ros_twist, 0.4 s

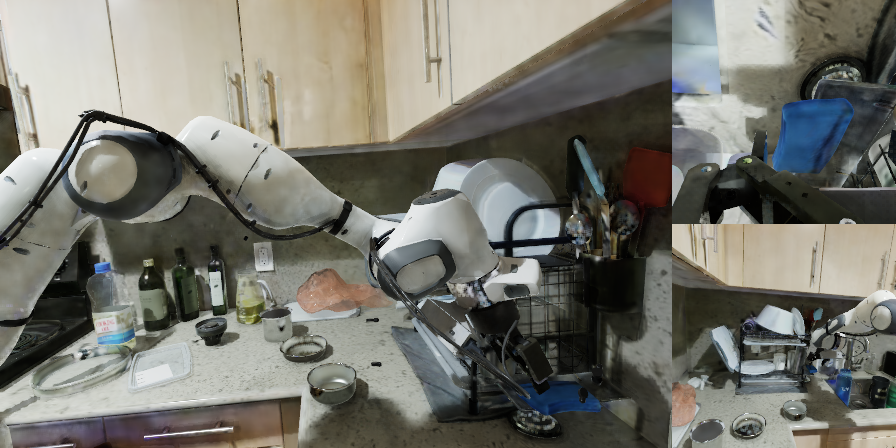R 674 -454 131, 38 -21 -90, 56 83 5, 87. Camera 80 -650 467, 69 72 -11, 71 -70 -7

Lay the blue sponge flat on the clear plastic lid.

twist: {linear: {x: 0.001, y: 0.000, z: -0.001}, angular: {x: 0.00, y: 0.00, z: 0.00}}
gripper: {position: 0.088}
